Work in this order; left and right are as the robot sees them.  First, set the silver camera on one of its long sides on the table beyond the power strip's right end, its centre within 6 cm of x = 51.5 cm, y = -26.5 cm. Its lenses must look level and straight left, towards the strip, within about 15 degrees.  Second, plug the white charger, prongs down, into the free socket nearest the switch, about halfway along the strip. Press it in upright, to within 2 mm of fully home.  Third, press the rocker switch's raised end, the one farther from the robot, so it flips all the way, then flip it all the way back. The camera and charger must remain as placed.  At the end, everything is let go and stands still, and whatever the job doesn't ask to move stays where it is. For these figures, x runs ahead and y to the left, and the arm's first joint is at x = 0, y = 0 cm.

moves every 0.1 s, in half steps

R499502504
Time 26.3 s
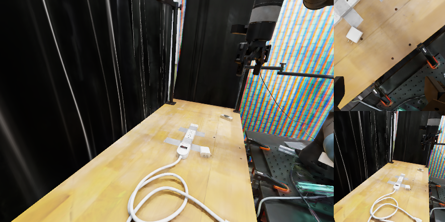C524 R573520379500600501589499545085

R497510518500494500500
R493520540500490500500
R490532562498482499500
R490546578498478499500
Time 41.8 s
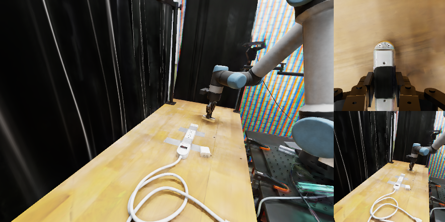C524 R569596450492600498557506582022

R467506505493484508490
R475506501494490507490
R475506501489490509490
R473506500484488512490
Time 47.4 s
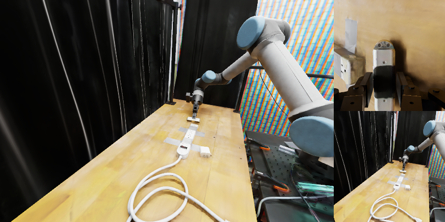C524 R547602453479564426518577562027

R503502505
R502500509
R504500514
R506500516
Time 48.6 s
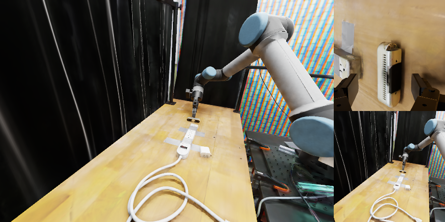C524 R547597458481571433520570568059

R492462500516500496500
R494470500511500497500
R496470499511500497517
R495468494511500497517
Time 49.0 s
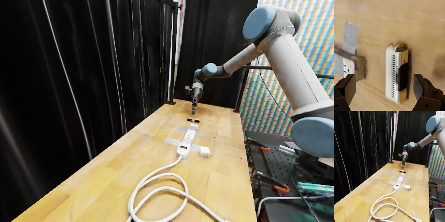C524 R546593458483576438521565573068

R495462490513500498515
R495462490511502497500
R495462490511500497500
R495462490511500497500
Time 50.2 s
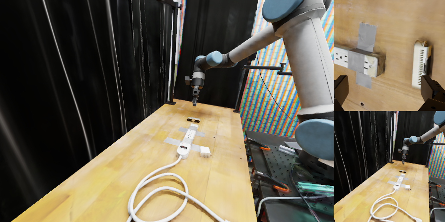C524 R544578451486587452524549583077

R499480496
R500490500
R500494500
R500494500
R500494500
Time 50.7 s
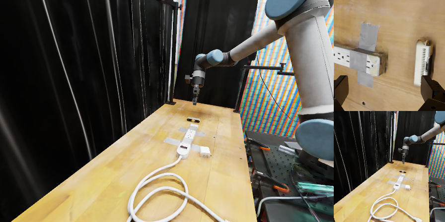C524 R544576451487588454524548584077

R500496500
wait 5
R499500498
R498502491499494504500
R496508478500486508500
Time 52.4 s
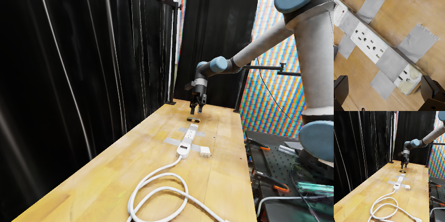C524 R543583428484583446472549583077

R499524404499450537500
R501524402501450538500
R506522402501450540500
R508522402501452540500
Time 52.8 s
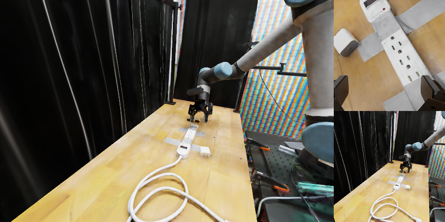C524 R544588409482578440434536566077

R509520405499454539500
R510518409501458538500
R511514414502460536500
R510512422501464534500
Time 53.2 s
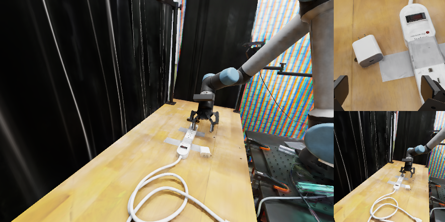C524 R545591394481575436415520548077

R510510430500468529500
R509510440500474527500
R508508450502478521500
R507506462501484517500
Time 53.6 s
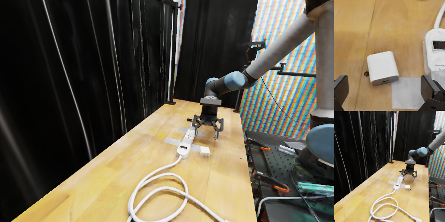C524 R547593382480572433405503531077

R504502478499490510500
R501500490499496504500
R501500498
hold
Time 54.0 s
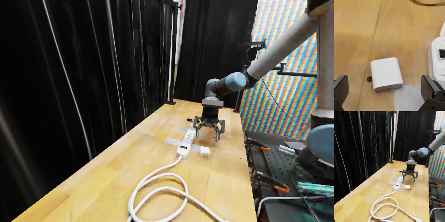C524 R548593380480571432404500528077

hold
hold
hold
R496510493500500500484
R494518486500500500484
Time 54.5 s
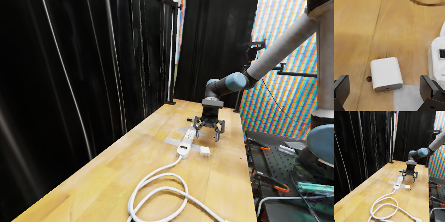C524 R548594380480571432404500528068

R494522484500500500486
R496522484
R496524484
R497526482
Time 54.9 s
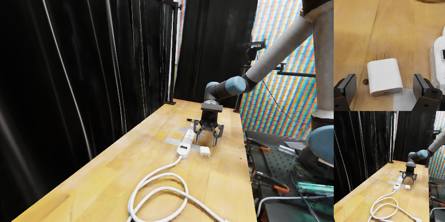C524 R547597377480571433404500528061

R497524482
R500516487
R500516487
R500516487
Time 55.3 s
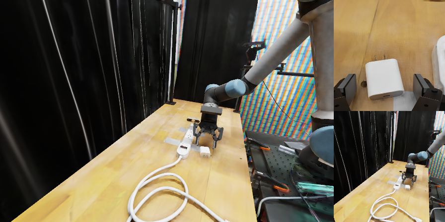C524 R546599376480571433404500528061

R498520485
R500518487
R500512492
R500512492
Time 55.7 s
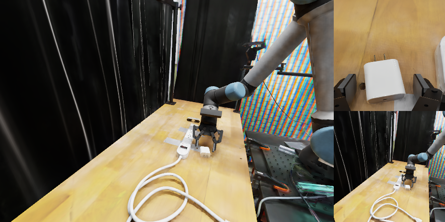C524 R546602374480571433404500528061

R499512489
R499512489
R500508492
R502506494
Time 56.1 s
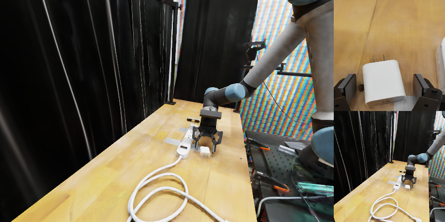C524 R545603374480571433404500528061

R502506494498500499480
R502506494498500499480
R502504494498500499483
R501504496
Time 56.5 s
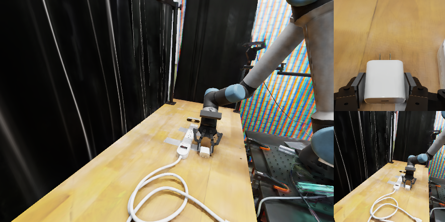C524 R545604373480571432404500528041

hold
hold
hold
hold
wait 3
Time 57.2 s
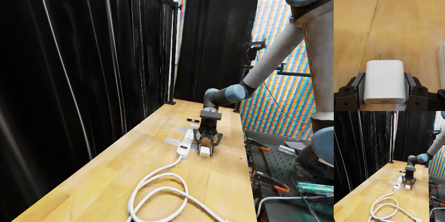C524 R546604373480571432404500528041

R500496500500500500460
R500492500500500500460
R500480500500500500460
R499470502502500501461
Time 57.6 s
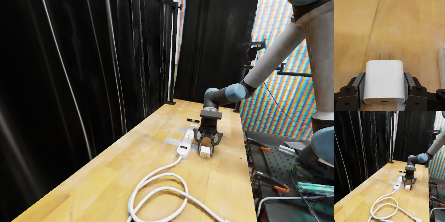C524 R546602372480570432404501528039

R499474504502500501461
R497486503
R499496504
R497496503
R499496504
R499496504
R499498504
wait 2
R498488506502494507490
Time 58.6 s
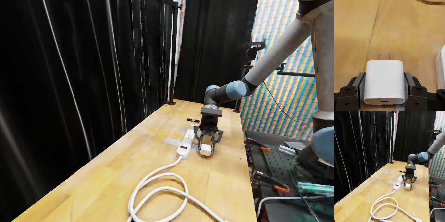C524 R546600373480571432404500528039

R496476507504486514490
R495472509506484516490
R495480509506478521490
R495486509509474526490
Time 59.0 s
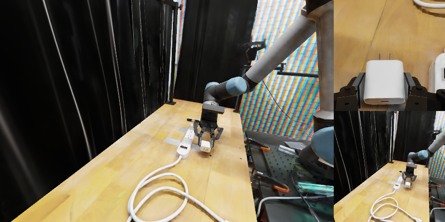C524 R545596374480571432402489517039

R495488511510468530490
R494488513512468531490
R494490515510468530490
R494490515512468531490
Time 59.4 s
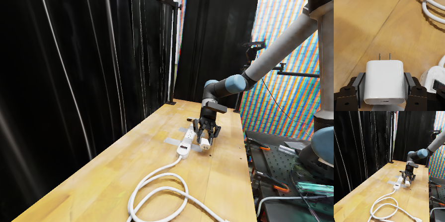C524 R544594376480572433405470496039

R494490513510468530490
R494492513512468531490
R492492514510468530490
R491494516512470531490
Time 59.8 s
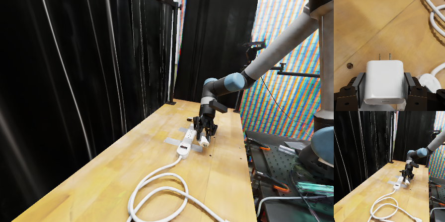C524 R543593378480572434413455478039

R493494517510468530490
R494496515510468530490
R494494515510468530490
R492496514510468530490
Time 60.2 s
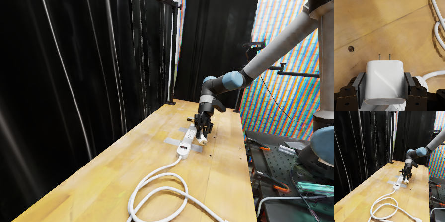C524 R542591381479573435429443459039

R494496515510468530490
R492496514510468530490
R494496513510470530490
R494496515510468530490
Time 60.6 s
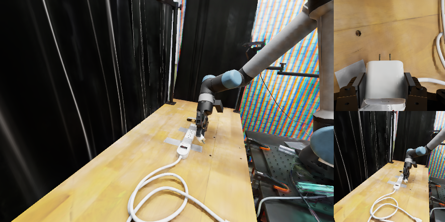C524 R540590383478573435454434441039

R494496515510468530490
R492496514510468530490
R492496512510470530490
R494496515510468530490
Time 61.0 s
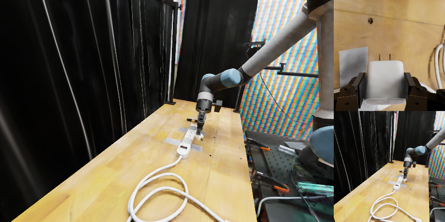C524 R539589386477573436480432429039

R494496515510468530490
R494496515510468530490
R492498512510468530490
R492498514510468530490
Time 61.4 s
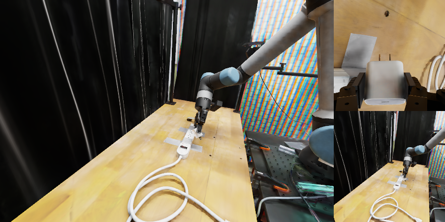C524 R538588388477573436508436424039

R492498514510468530490
R494496515508470529490
R494498513508468529490
R494498515508468529490
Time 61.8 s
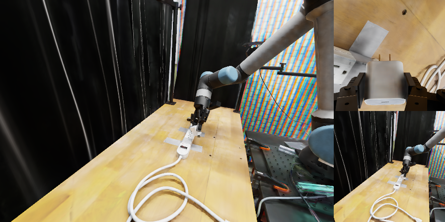C524 R537587391476573436534445424039

R492498512510468530490
R492498514510470530490
R492498512510468530490
R494498515510468530490
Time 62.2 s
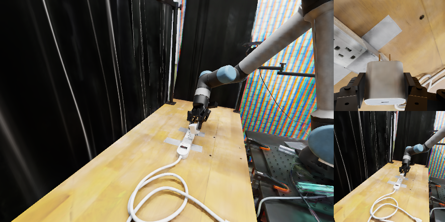C524 R535586393475573436558459430039

R494496515510468530490
R494498515508470529490
R492498514508468529490
R492500512508468529490
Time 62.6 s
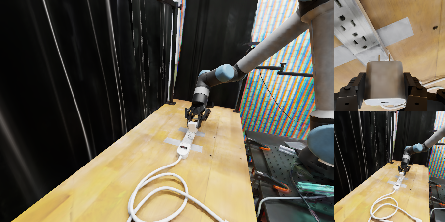C524 R534585396474572435577476442039

R495500509507480519490
R495502509505482518490
R495502509505482518490
R495502509505478520490
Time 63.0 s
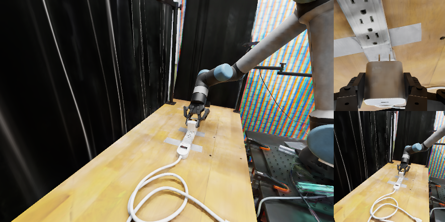C524 R533584398474571435587488452039

R496504507504484514490
R496508507503488511490
R496510507504490509490
R496510507502490509490
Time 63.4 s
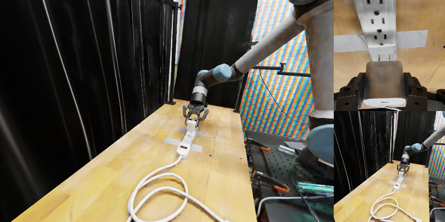C524 R532585399474571435591496459039

R496508507502492507490
R498508506502492507490
R499508502
R500510500
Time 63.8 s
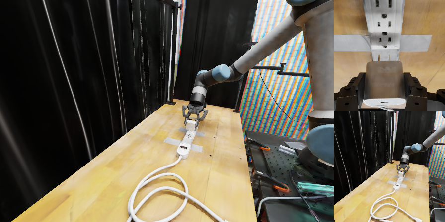C524 R532585400474571435593500463039

R500510500
R500512500
R501512498
R501512498
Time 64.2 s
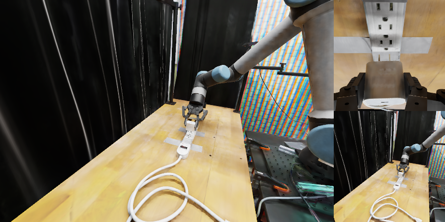C524 R532586400474571435593500463039

R501512498
R501512498
R503512497
R503512497
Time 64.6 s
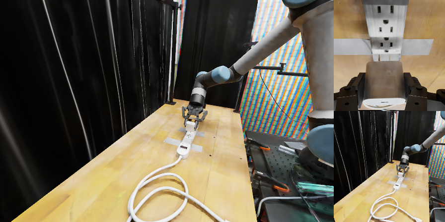C524 R532587400473571435593500463039

R503512497
R501510498
R501508496
R501508496
R501506496
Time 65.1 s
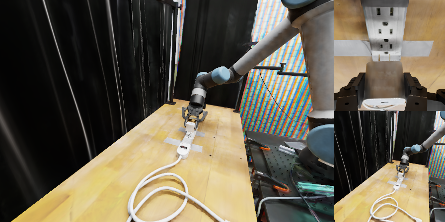C524 R532588400474571435593500463039

R501506496
R501504498
hold
hold
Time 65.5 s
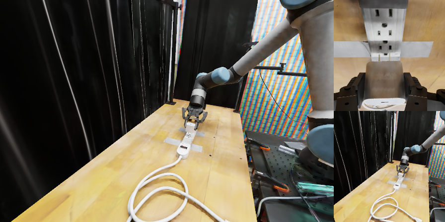C524 R532589400474571435593500463039

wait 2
R502504499
R502508499
R502510501
R502510501
R502508501
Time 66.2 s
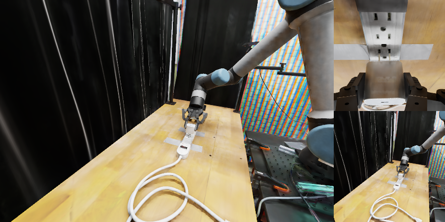C524 R532590399474571434593500463039

R502508501
R501506502
R501506502
R501506502
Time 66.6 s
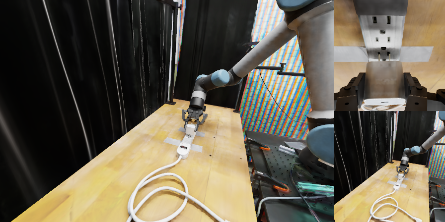C524 R532591399474571434593500463039

R501506502
R501508502
R502508501
R502506501
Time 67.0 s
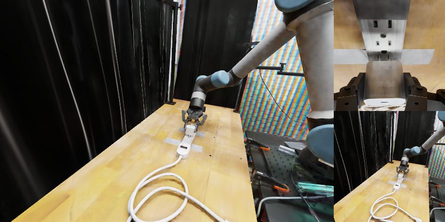C524 R532592400474571435593500463039

R502506501
R502506501
R502508501
R502508501
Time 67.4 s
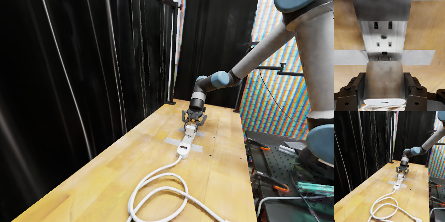C524 R532593400473571435593500462039

R502510501
R502510501
R502508501
R502508499
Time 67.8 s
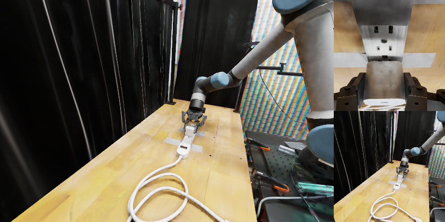C524 R532594400473571435593500463039

R502508499
R502510499
R502508501
R502506501
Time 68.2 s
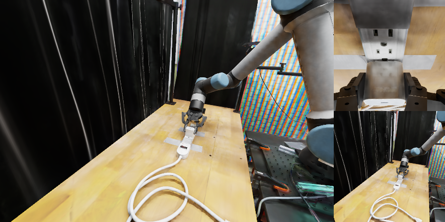C524 R532595400473571435593500462039

R502504501
R502504501
R502504501
R502502501
R502502501
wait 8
R502502501500500500519
R502502501500500500519
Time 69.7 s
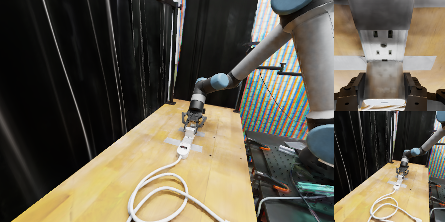C524 R532595400473571435593500462043

R502502501500500500519
R502500501500500500512
hold
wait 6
R500488500
